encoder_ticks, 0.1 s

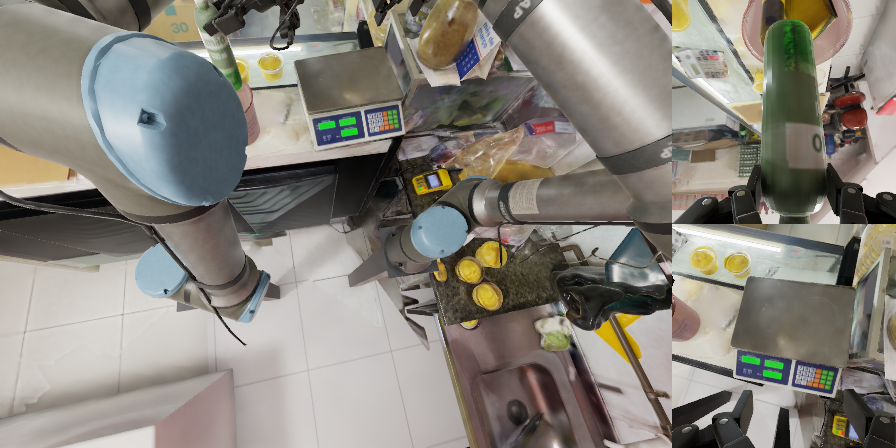R joints -60 -67 -103 -81 86 -347, 424 -232 404, 33 10 -94, 29 -96 0, 81. L joints -116 -107 -79 245 146 -305, 509 156 351, 9 86 -50, -99 12 3, 56. Camera -116 4 751, 29 -12 -95, -15 -99 8
1370,1283,877,1122,3030,-1903,81,729,832,1148,4837,3713,-1417,56

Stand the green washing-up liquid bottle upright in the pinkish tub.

1370,1283,877,1122,3030,-1903,81,720,835,1136,4801,3722,-1486,16
